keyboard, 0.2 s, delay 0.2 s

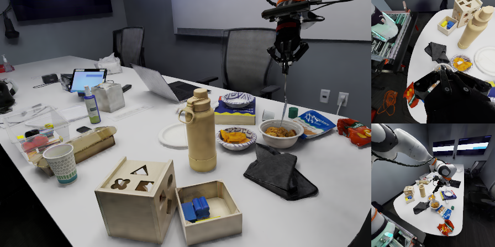R 303 217 797, -20 81 -55, -82 16 54, 4. Camera 491, -4 43 90, 100 9 0

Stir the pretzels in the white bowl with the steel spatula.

> x4
